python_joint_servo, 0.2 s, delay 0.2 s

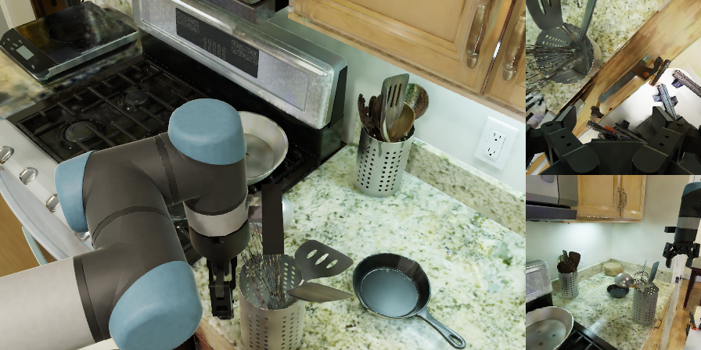R joints -204 -118 118 -92 -90 21, 330 1 312, 2 -1 -100, -71 -70 -1, 85. Camera 60 -330 943, 51 50 -70, 69 -72 0
arm.servo_j([-3.561, -2.053, 2.059, -1.603, -1.566, 0.372])
arm.gripper.move(0.085)

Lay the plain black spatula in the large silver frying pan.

arm.servo_j([-3.433, -2.198, 2.292, -2.179, -1.714, 0.715])
arm.gripper.move(0.041)
